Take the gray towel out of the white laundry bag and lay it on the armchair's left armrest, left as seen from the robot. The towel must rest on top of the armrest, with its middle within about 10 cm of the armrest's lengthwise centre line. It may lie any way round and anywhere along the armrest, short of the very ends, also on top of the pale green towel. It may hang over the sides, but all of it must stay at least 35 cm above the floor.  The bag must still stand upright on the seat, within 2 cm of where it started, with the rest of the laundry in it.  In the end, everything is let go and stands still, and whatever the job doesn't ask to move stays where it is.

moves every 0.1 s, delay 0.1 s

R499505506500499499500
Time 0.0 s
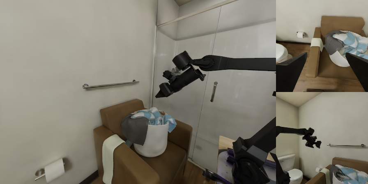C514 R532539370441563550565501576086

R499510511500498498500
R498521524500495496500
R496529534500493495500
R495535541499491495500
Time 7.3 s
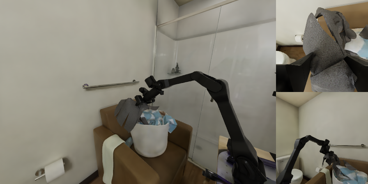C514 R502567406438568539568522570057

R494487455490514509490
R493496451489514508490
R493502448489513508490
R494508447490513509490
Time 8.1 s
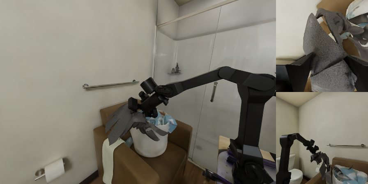C514 R496569366440566545580551532057

R498505478496506504490
R500501492498503502490
R499499497
hold
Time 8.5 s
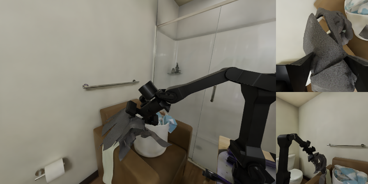C514 R495570360440566545580555525056

hold
hold
hold
hold
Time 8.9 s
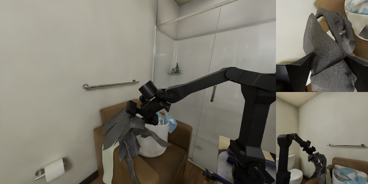C514 R495570360440566545579555525056

hold
hold
hold
hold
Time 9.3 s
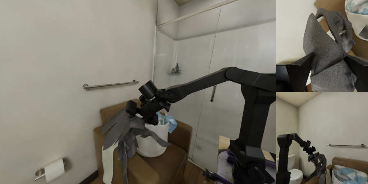C514 R495570360440566545579555526056

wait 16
R501507500501500499490
R501513502502499499490
R501529503504498497490
R501542504505498496490
R502550505506497496490
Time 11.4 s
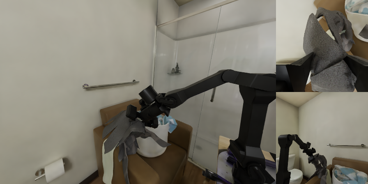C514 R496580361441566547580551530056

R503552506506497496490
R502552506506497495490
R502553506506497495490
R501553505507497495490
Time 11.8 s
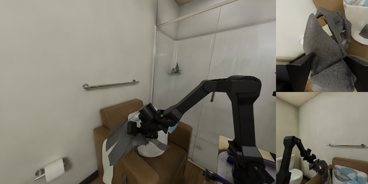C514 R497601363442565549582543538056

R502553504507496495490
R502541503505498497490
R501530502
R500523502
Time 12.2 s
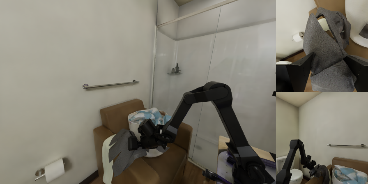C514 R498618365443564552582537544056

R502523501
R502523501
R501524500
R500522501
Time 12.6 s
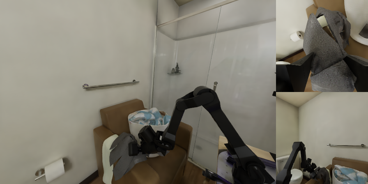C514 R499627365444564552582537543056

R500521501
R501515500
R501511500
R502507500
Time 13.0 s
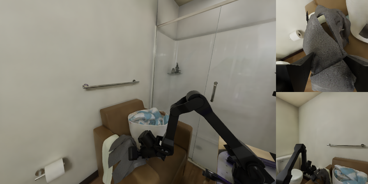C514 R498632365442563552581539544056

R502503500
R503503500
R503503500
R503503500
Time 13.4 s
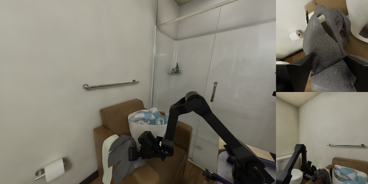C514 R498632365442563552581539544055

R503503500
R502503499
R501502499
R501501500
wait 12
R500500500500500500532
R500499501500500500532
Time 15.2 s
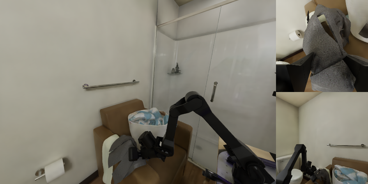C514 R498633365442563552581538544057

R500500500500500500529
R497498499500499501507
R497497500
R498498500
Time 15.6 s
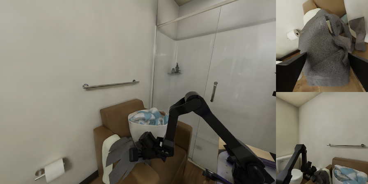C514 R499634365444564552582537543086

R499498500
R498498500
hold
R502496498
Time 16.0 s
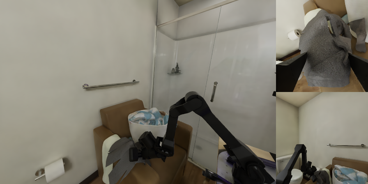C514 R499633365443564552582537544086

R506492495
R513485489
R518478484
R521475481
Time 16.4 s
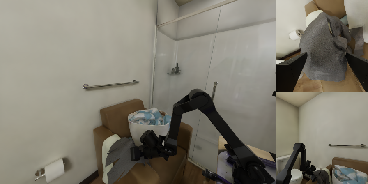C514 R503627362443564552582537544086

R523474480
R522471482
R522471482
R518472485502497498500
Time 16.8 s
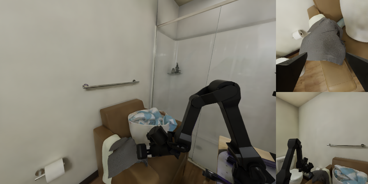C514 R511615354443563552581537544086

R516474487503493496500
R513476489505487493500
R512479490506484492500
R510480491507483492500
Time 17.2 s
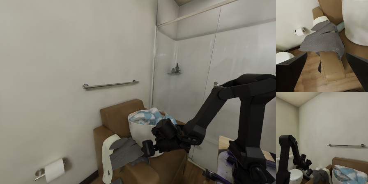C514 R516605349440565546576529559086

R509479492507483492500
R509478492507483492500
R509477492506483492500
R508477492507483492500
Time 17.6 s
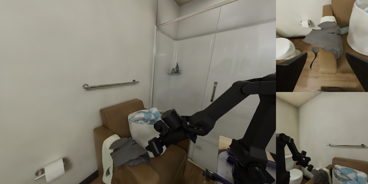C514 R520596346437568537562516577086

R508477492507483492500
R508478492506484493500
R508479493506484493500
R506485496504489495500
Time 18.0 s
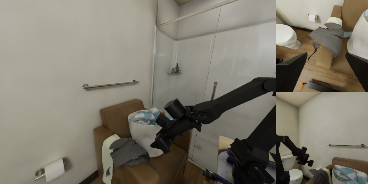C514 R522588344436571529546505589086

R504490497503493496500
R501496498501497499500
hold
hold
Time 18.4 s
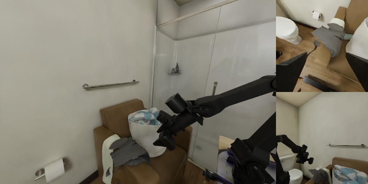C514 R524585343436573525537501593086

hold
hold
hold
hold
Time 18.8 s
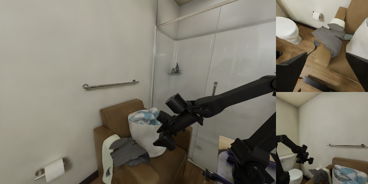C514 R524585343436573525537501593086

hold
hold
hold
hold
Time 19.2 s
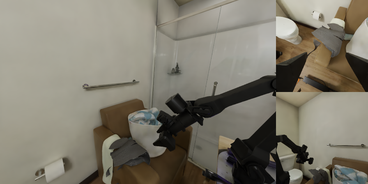C514 R524585343436573525537501593086

hold
hold
hold
hold
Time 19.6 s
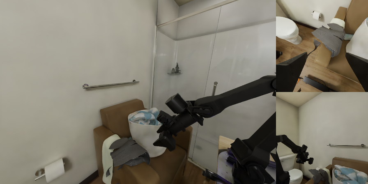C514 R524585343436573525537501593086

done
